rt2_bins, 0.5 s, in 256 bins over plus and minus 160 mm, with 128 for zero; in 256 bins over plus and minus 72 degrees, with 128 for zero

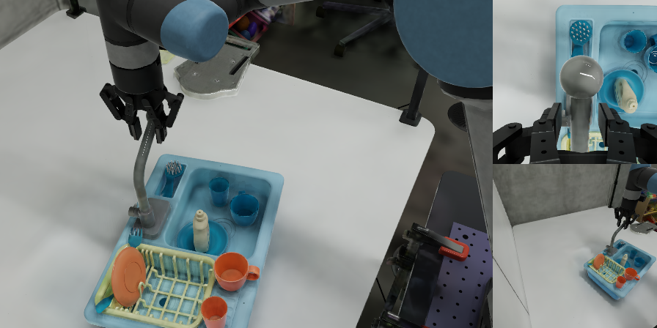R 660 8 280, 0 0 -100, -96 -27 0, 33. Camera 215 508 887, 31 -61 -73, -89 -46 0

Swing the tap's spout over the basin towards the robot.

0 108 128 128 128 128 92 156
